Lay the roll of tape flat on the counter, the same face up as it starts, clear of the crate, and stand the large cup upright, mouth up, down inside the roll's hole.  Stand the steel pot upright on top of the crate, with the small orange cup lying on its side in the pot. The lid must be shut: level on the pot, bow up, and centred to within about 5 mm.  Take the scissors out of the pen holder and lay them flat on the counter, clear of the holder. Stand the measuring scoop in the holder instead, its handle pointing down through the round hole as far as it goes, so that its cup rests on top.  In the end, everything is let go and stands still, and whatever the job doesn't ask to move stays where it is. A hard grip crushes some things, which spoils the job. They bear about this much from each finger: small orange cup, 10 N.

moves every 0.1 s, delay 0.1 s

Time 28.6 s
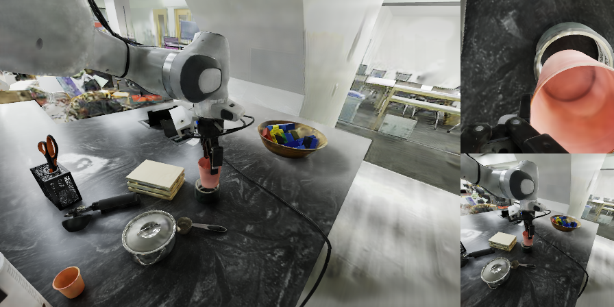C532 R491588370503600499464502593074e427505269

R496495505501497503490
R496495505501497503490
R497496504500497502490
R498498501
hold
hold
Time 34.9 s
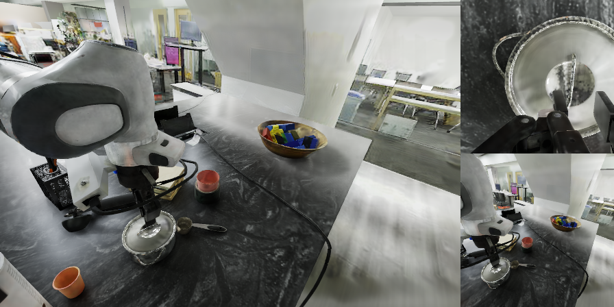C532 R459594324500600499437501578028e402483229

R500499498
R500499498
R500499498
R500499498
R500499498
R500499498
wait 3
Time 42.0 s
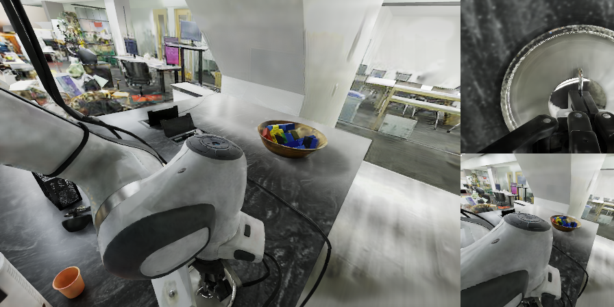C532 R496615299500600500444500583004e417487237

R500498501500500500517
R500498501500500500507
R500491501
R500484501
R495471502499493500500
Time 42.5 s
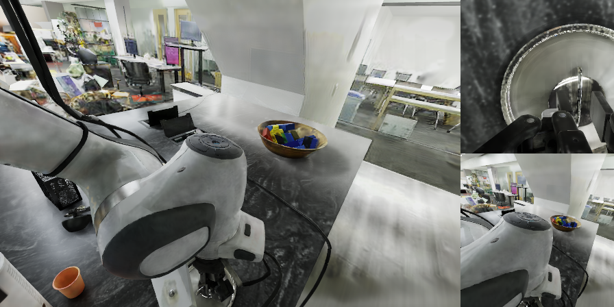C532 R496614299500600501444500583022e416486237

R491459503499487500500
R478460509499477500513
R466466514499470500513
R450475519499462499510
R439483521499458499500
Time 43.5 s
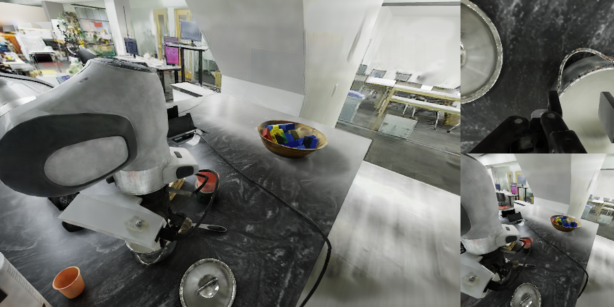C532 R464597313499600501402499519035e401483224

R453490513499465499500
R463492511500472499500
R470494509500477499500
R481504505500484500500
R488513502499489500500
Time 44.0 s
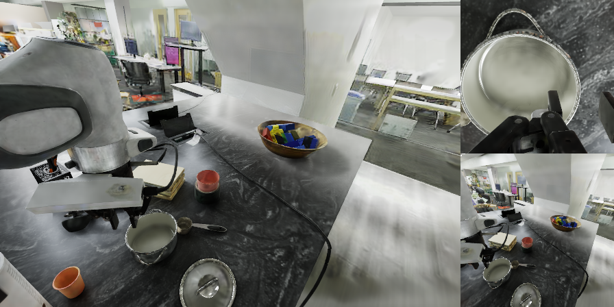C532 R448594319500600501402500481035e397483220

R495518501499494500500
R499520502500496500500
R502517506
R503515508
R503510509
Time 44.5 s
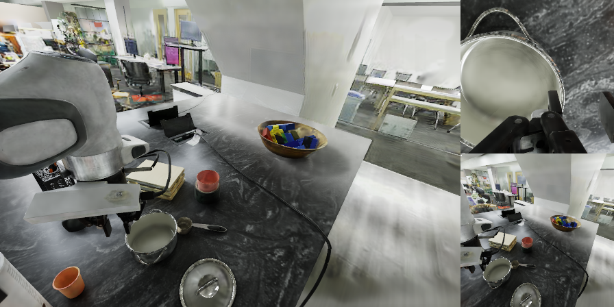C532 R445598317499600498403499474035e397483221

R503507509
R503505509
R503505509
R503505509
R502504507
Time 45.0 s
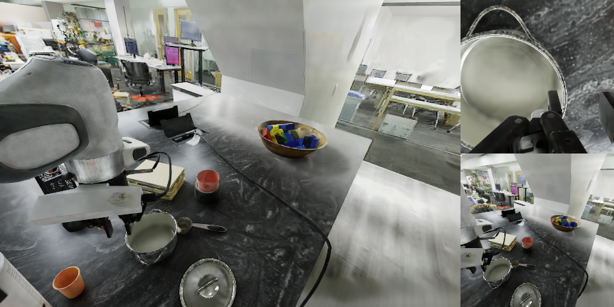C532 R445599318499600499403499474035e398483222

R501503505
R501501503
hold
hold
hold
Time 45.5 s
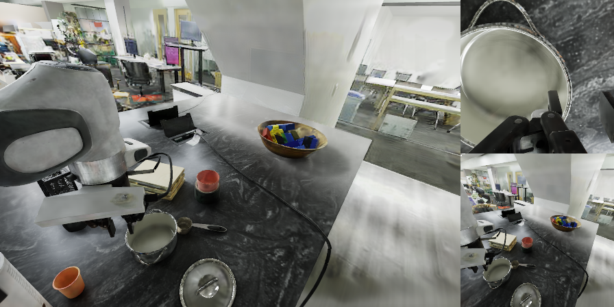C532 R445601319500600500404500473035e399483223

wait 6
R502505500500502500500
R503510502500504500500
R504519502500504500500
R503526503500505500500
R502526502500504500500
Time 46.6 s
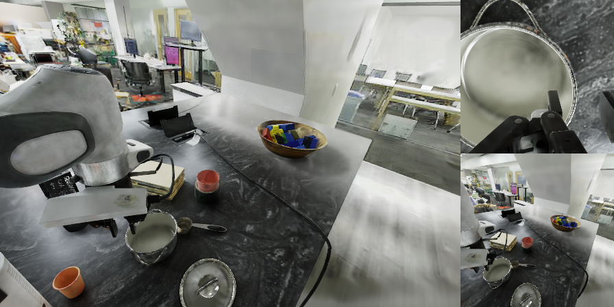C532 R446603320500600500404500474035e400483225

R501524501500504500500
R500517500500503499500
R500511500501503499500
R499506499501503499500
R499504498501503499500
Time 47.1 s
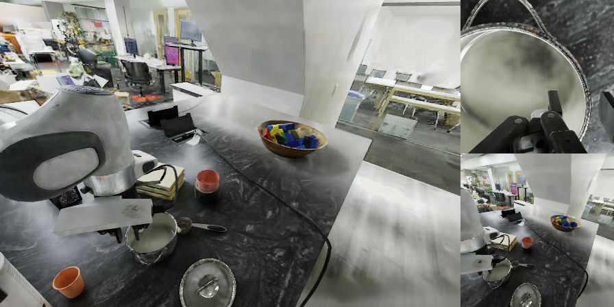C532 R447609321499600499403499475035e402483229

R499502498501503499465
R499502498501503499465
R499502498501503499469
R499502498501502499478
R499501498500501499488
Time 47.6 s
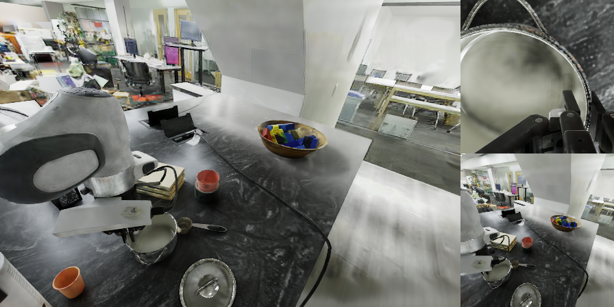C532 R447610321500600500403500476009e402483230

R499500498500501500495
R499494497500500500495
R499487497500500500495
R497468505
R495451512
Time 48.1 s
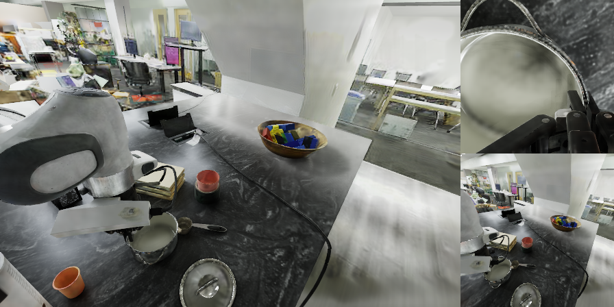C532 R447609321500600501403500477005e401483229

R491432523499500499495
R489419533
R487424541
R486434547498499499495
R483457559
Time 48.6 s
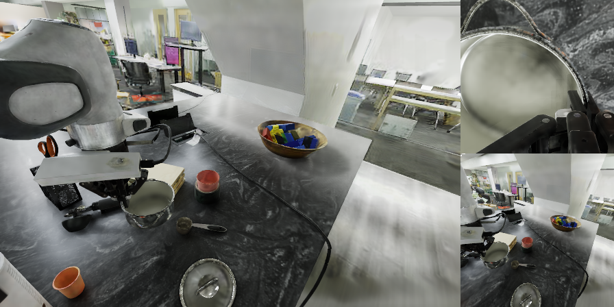C532 R443587331502600503403503478005e399483226

R481477570497499499495
R481494580496499499495
R481503586495500500495
R484509582495500500495
R487512576496500500495
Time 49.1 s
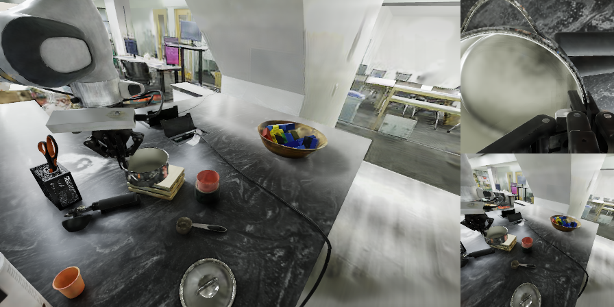C532 R435579355504600505403505477005e402485239

R492516560496500500495
R494518546496500500495
R498516529496500500495
R500514518497500499495
R502507510
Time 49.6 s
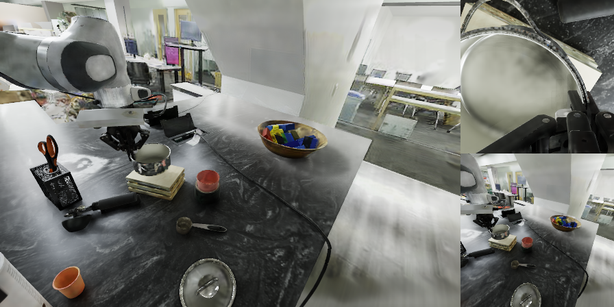C532 R431588373504600503403505478005e407491256

R502502507
R502498507
R501496507
R501496507
R501497507
R501497506
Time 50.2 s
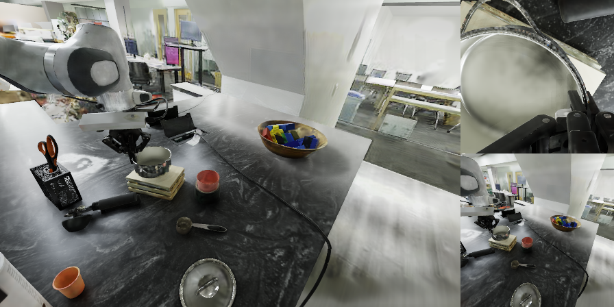C532 R431590374505600502403505478005e408492258

R501497505
R501499503
hold
R501500498
R501499497
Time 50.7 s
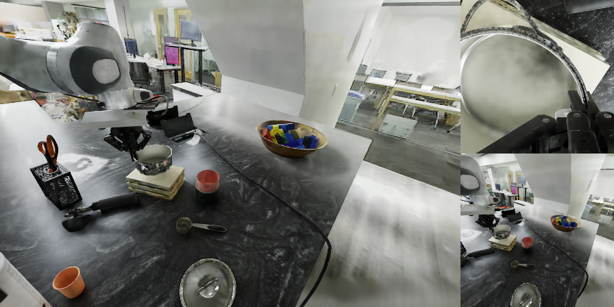C532 R431589376505600502403506477005e408493260

R500499497
R500499498
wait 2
R500505499
R500512499
R500517499
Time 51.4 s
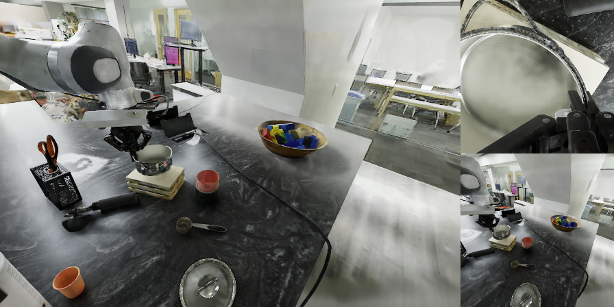C532 R431589375505600501403505477005e408493260

R500520499
R501518500
R501514502
R501509503
R500505503
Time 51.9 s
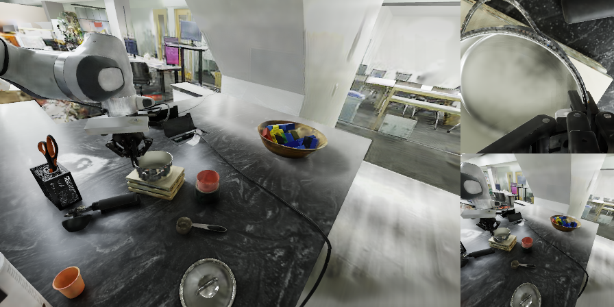C532 R432594374505600499403504477005e409494262

R500504503503500500520
R500503503503500500520
R500503501502500500519
R500503499501500500510
R499502498
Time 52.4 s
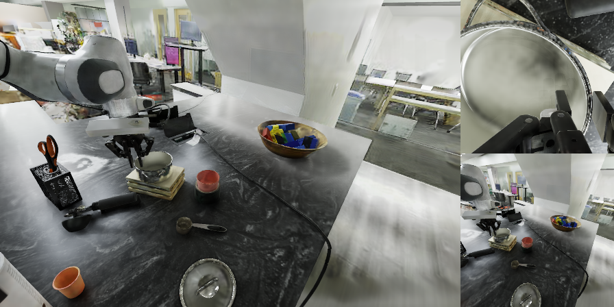C532 R432595376505600501403505477024e409495262

R499500498
R500499498
R500498498
R500498498
R500498499
hold
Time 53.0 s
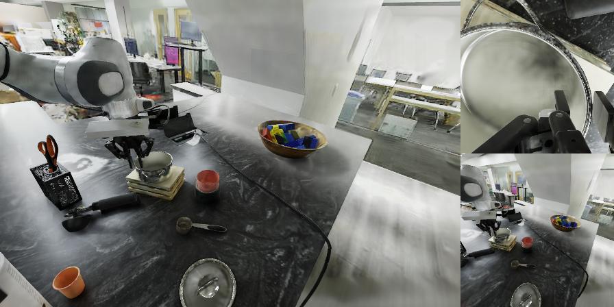C532 R432595375505600501403505477025e408494262

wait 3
R500492499
R500484499
R500473493498501501530
R500465487496502501530
R499474466491507503526
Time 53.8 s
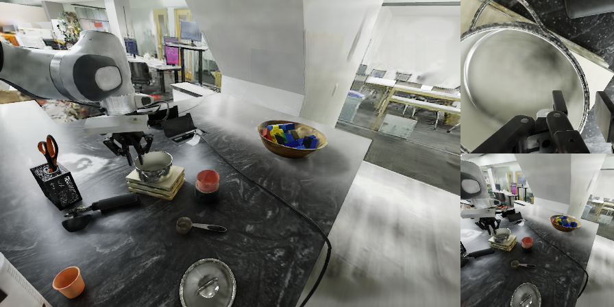C532 R432591375506600501403506478033e408493260

R498486449487511505517
R497500428482516507509
R496509413479519508500
R495512404477521507500
R494511400476521507500
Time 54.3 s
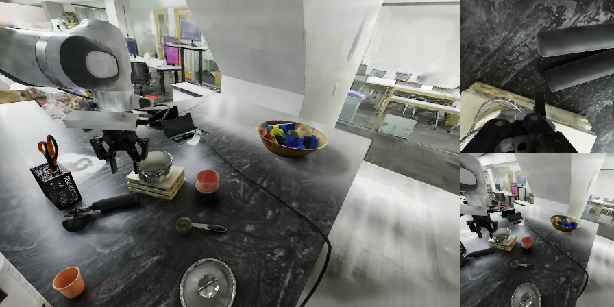C532 R433589353500598482400499494055e407490253

R492509400476521505500
R492508402477520504500
R491507411479518503500
R491505420480516502500
R490510437485513502500
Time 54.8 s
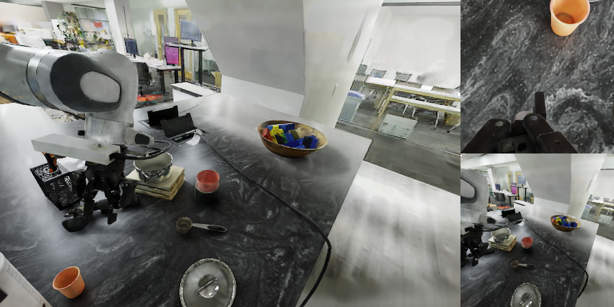C532 R433594317490589455402498519055e406486244

R490514451488510502500
R491516468493506502500
R492516480496504502500
R494511491498502501500
R496507498
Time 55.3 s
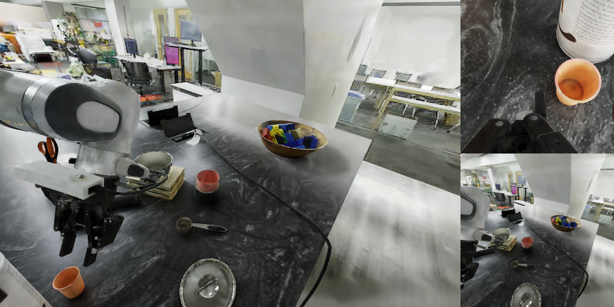C532 R431600301484582444404501528055e405486241

R497504502
R498502504
R498501505
R498500505
R498500505
R498500505
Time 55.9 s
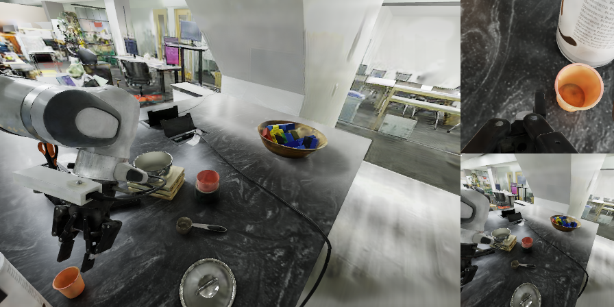C532 R431601300484581444404501529055e405486241

R498499504
R498499503
R498499503
R499499502
R500499502
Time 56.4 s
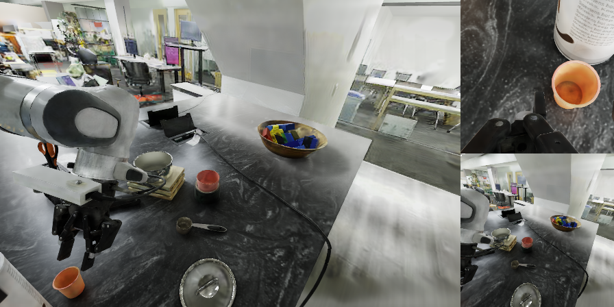C532 R430602301484582445404500529055e405486241

hold
hold
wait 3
R499508497
R498516495
R497529491
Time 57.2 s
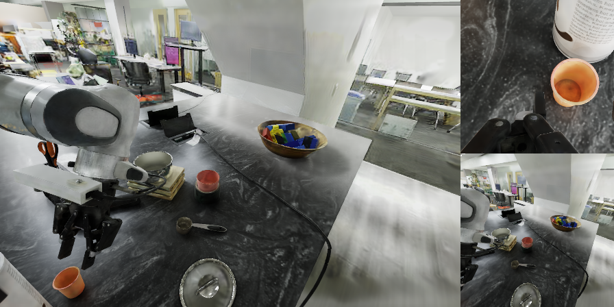C532 R430602301483582445404500529055e406486242

R496540488
R496539487
R497534488
R498523491
R499515494
